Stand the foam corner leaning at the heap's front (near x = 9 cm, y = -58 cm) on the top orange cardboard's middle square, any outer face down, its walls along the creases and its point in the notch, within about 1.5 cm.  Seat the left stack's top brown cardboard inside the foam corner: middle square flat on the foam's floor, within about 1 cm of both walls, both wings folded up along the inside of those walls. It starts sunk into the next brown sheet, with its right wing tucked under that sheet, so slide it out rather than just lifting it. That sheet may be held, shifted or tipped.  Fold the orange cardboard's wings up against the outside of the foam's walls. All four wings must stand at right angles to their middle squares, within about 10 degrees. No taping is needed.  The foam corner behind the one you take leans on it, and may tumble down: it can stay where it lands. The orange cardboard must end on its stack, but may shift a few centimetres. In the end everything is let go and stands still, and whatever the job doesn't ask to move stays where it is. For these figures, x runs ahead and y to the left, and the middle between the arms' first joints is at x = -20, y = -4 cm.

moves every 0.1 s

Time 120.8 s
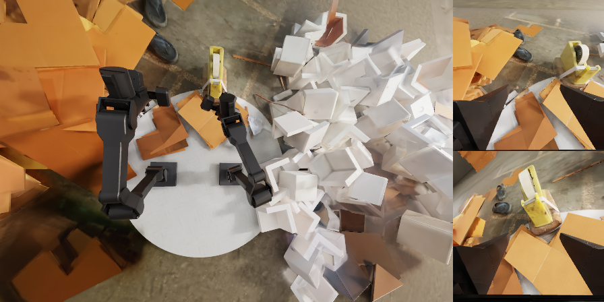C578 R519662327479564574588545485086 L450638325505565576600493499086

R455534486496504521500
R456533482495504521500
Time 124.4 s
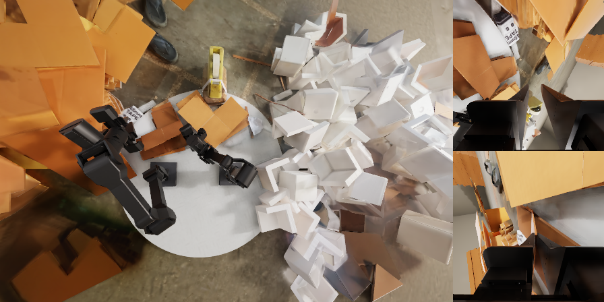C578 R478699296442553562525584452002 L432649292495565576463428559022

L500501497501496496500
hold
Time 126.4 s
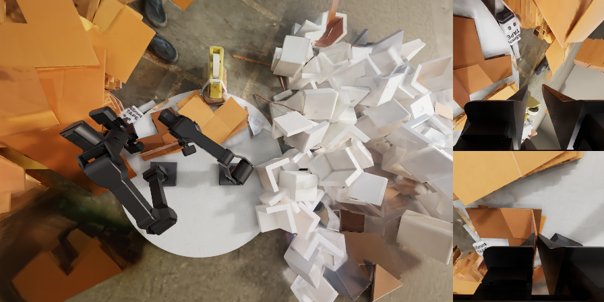C578 R479683281483598495538502408002 L432649292494564576461428558024

R495498509482500492498
R499482503494500497498
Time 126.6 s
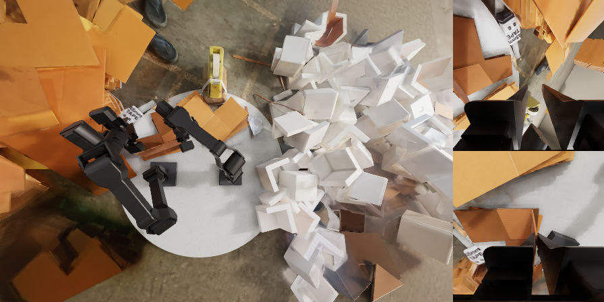C578 R478682282487598484538490408002 L432649292494564576461428558024

R501465497505500502498
R502461506512499506498
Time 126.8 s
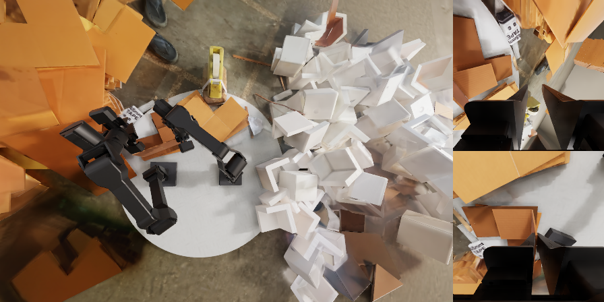C578 R478675282485598489539496408002 L432649292494564576461428558024

R503467520515499508498
R505473532517500508498
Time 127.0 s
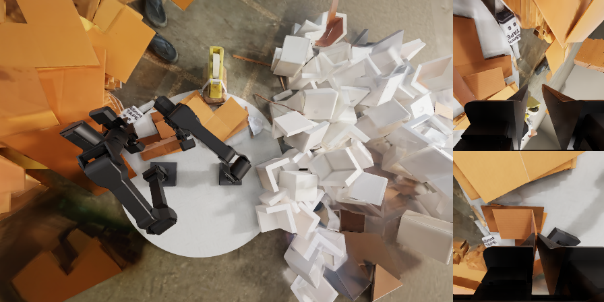C578 R479669287480598500539508408002 L432649292494564576461428558024

R505476536519499509498
R507481538519499509498
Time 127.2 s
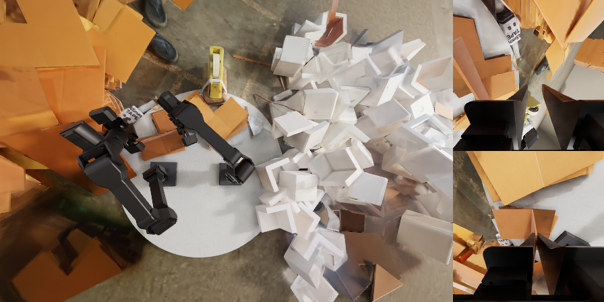C578 R480665294473596512539522411002 L432649292494564576461428558024

R509485538519499509498
R512492539518499509498
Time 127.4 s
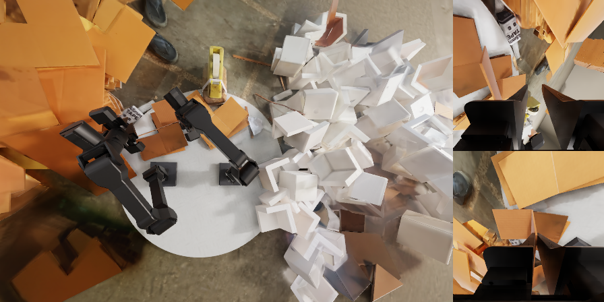C578 R482663302467591524538536415002 L432649292494564576461428558024

R515497538518499509498
R519503539519499508498 L505506500500501500500
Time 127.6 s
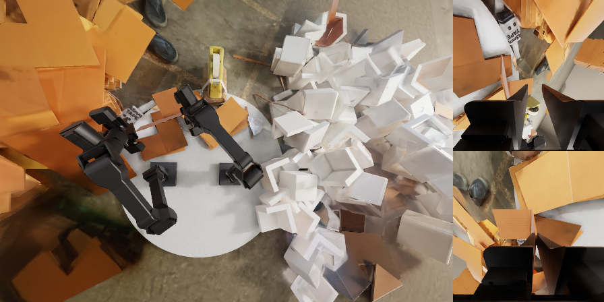C578 R485663310462586535536549420002 L432649292495564577461428558024

R520506538519499509498 L510513500500503499500
R523510539519499509498 L513515499
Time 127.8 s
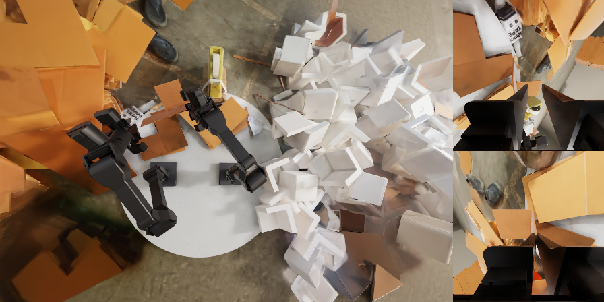C578 R490665317457578546533561428002 L435652292497564577462428559024

R524512538518499509498 L512515499500502500500
R515508522511499505498 L513515500500503500500
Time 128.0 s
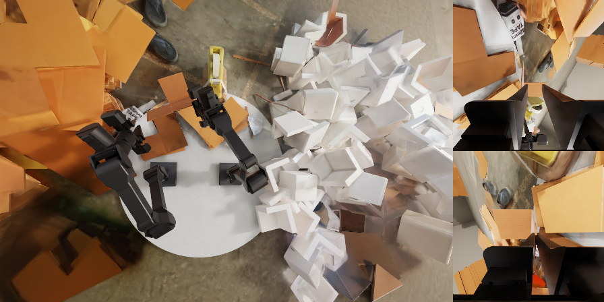C578 R494667325452569554530571436002 L437655292498564577463428559024

R505502507504500501498 L512515500
R498498500 L513515500500503500500
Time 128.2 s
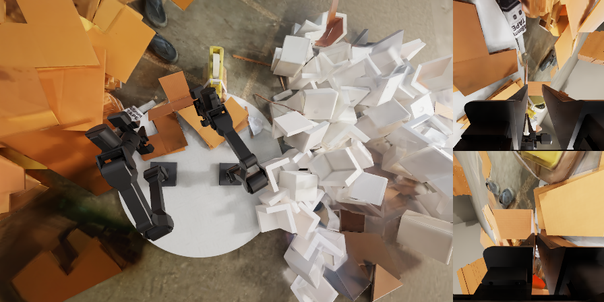C578 R494667325451568554530572437002 L440657292499564577464428560024

L512516499
L507510500
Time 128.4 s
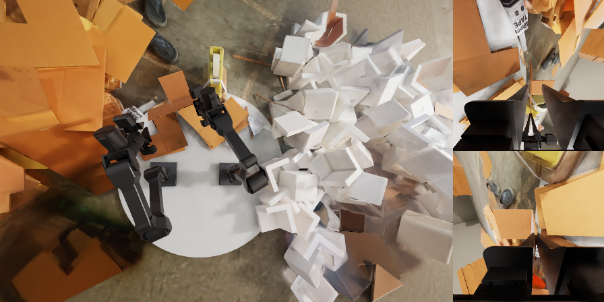C578 R494667325451568555530572437002 L442660291500564577466428560024

L503503500
hold
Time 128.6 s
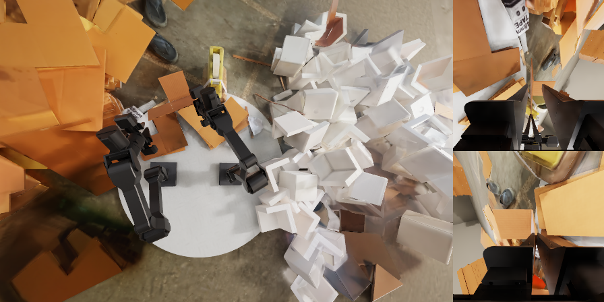C578 R494667325451568555530572437002 L442661291500564576465428560024

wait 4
L500506508500501500500
L500514516
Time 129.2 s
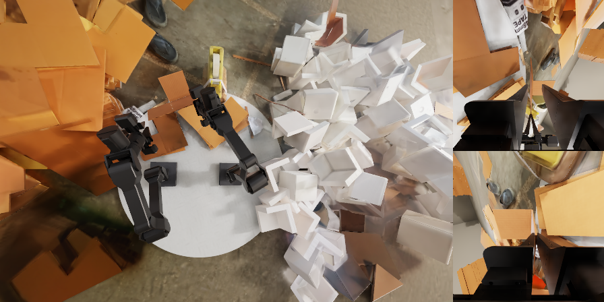C578 R494667325451568555530572437002 L443662293500563577466427560024

L501517519500501500500
L500516518
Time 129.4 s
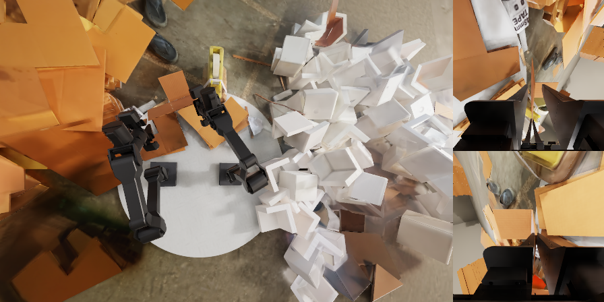C578 R494667325451568555530572437002 L443666297501564577466428561024

L500514515501501500494
L500512514500500500494
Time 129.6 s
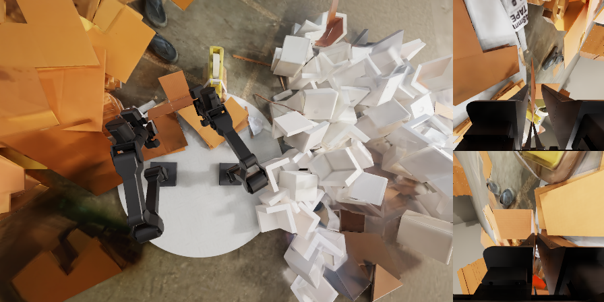C578 R494667325451568555530572437002 L443668300501564577467428560018

L498499515496507507488
L496486517493514514500
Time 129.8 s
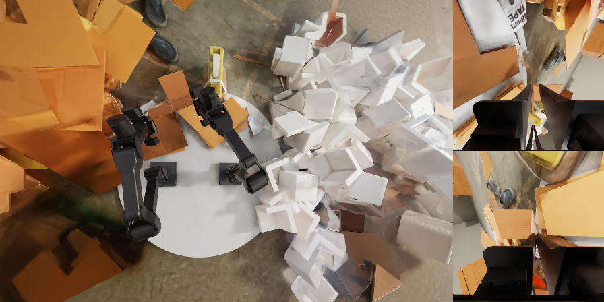C578 R494667325451568555530572437002 L442668303502566575474428564009

L496479518492519518495
L498480519492519518500
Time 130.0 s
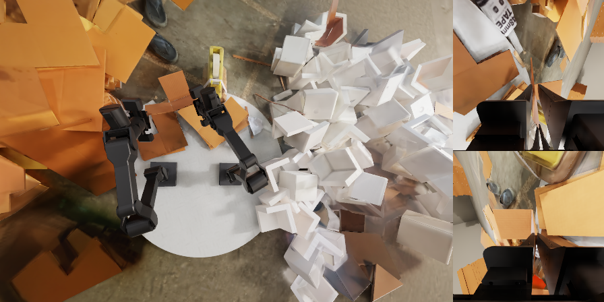C578 R494667325451568555530572437002 L442664307504570571492429570010

L501481519491519518500
L502482519491518518500
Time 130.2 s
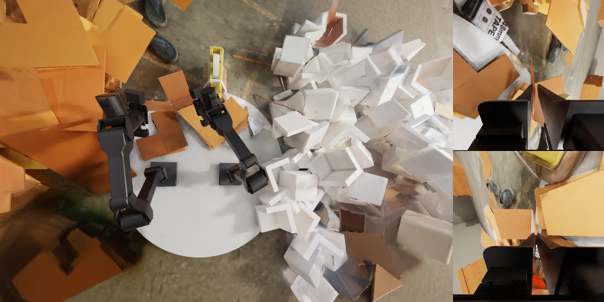C578 R494667325451568555530572437002 L442661310504574568506432573008

L505483520491518518500
L506483520492518518500
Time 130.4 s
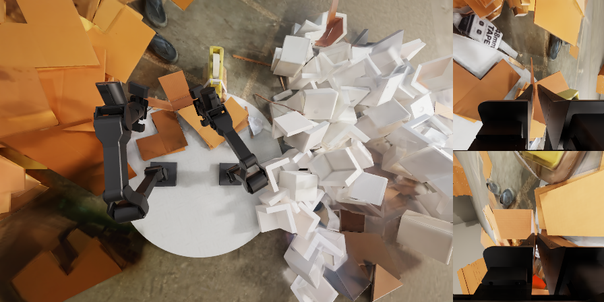C578 R494667325451568555530572437002 L443656315503579562528440575008

L509485520492518518500
L511486520491518518500
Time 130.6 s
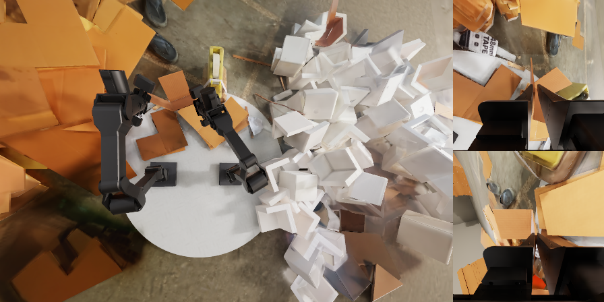C578 R494667325451568555530572437002 L444653319500582557545449573008

L514488519491518518500
L516488518492518518500
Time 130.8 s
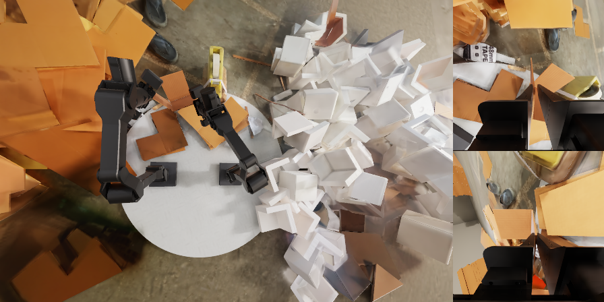C578 R494667325451568555530572437002 L446651322498584554556457570008

L518491517491518517500
L518492517491518517500
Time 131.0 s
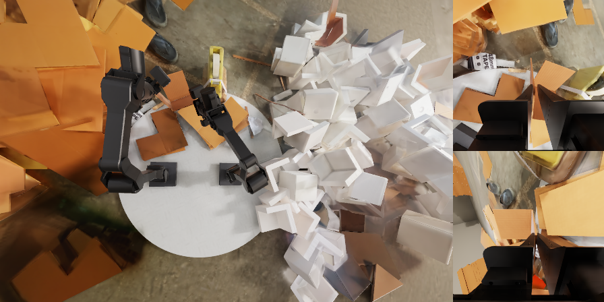C578 R494667325451568555530572437002 L450649325494587550570468564008

L518494515492516516500
L518496513493515515500
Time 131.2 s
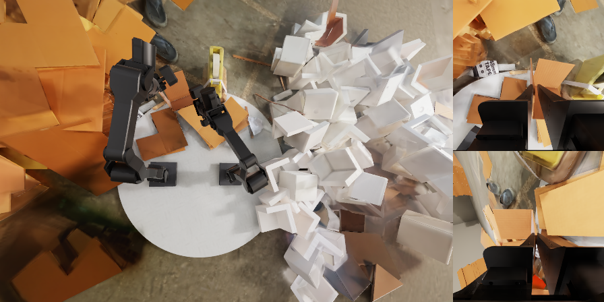C578 R494667325451568555530572437002 L455648329489589545582483554008

L517498511494513514500
L516498509494513513500
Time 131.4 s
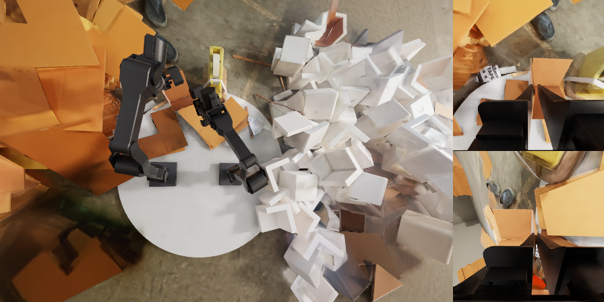C578 R494667325451568555530572437002 L458647331485589542588493547008

L510499505496508508492
L503500502499503503491
